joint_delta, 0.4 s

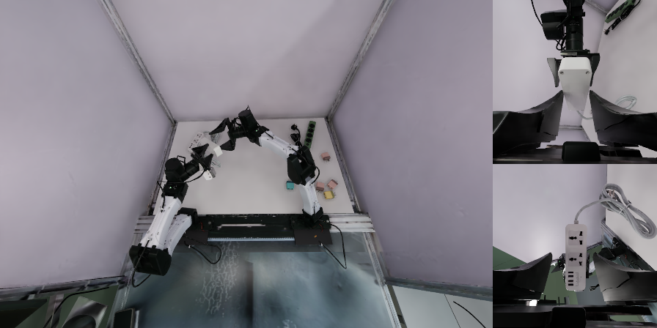R joints 38 122 107 -8 -49 91, 342 163 286, 0 97 -25, -30 -24 -92, 83. L joints -7 39 30 6 42 70, 272 188 297, 65 -76 -2, -29 -22 -93, 49. Camera -190 -9 958, 50 3 -86, 0 -100 -4

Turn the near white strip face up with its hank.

R522533527511512523500 L500500500500500500481
